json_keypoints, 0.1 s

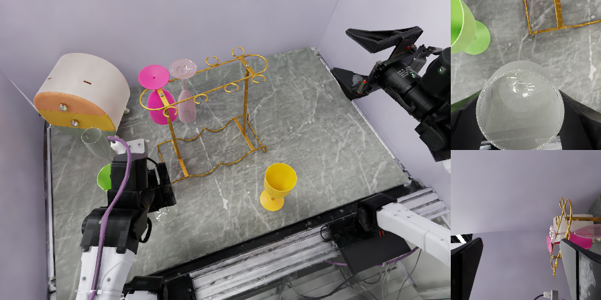R 279 -240 441, 99 14 -2, -2 0 -100, 91. L 220 233 188, 67 -13 -73, -12 -99 7, 68. Camera -85 147 833, 49 -16 -86, -32 -95 0
{"right": {"points": [160.6, -257.3, 443.3, 280.5, -240.3, 496.5, 278.3, -239.9, 385.6]}, "left": {"points": [140.0, 248.8, 276.2, 215.1, 189.4, 191.4, 225.3, 277.0, 185.2]}}

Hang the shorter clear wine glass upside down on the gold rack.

{"right": {"points": [163.1, -241.5, 422.7, 283.0, -223.5, 475.9, 280.5, -223.1, 364.4]}, "left": {"points": [119.5, 252.4, 313.4, 199.4, 198.2, 238.3, 202.7, 243.7, 224.2]}}
